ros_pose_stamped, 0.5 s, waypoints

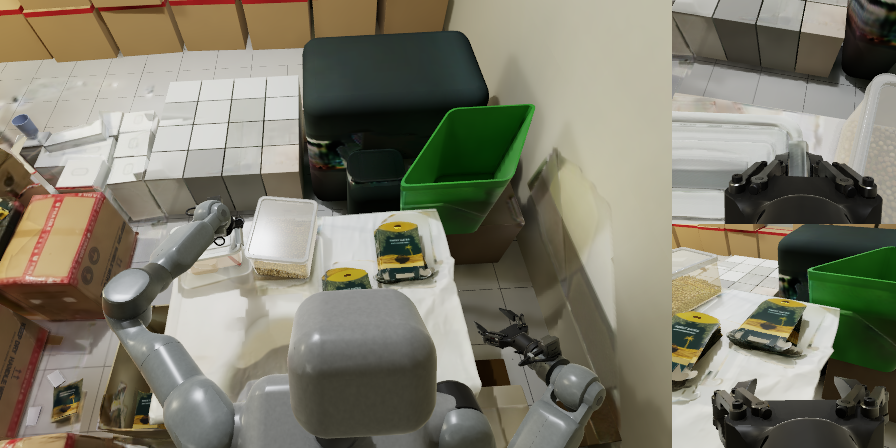R 301 -447 217, 76 31 -57, 39 -92 2, 89. L 707 330 140, 47 1 -88, 15 -99 7, 21. Camera -81 -16 1346, 54 -1 -84, -5 -100 -2
right_pose: {position: {x: 0.3014, y: -0.4467, z: 0.2171}, orientation: {x: -0.869, y: -0.178, z: -0.454, w: 0.084}}
right_gripper: {position: 0.0894}
left_pose: {position: {x: 0.7066, y: 0.3296, z: 0.1396}, orientation: {x: 0.966, y: 0.083, z: 0.244, w: 0.014}}
left_gripper: {position: 0.0207}

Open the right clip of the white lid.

left_pose: {position: {x: 0.7053, y: 0.3335, z: 0.1429}, orientation: {x: 0.947, y: 0.121, z: 0.251, w: 0.160}}
left_gripper: {position: 0.0074}
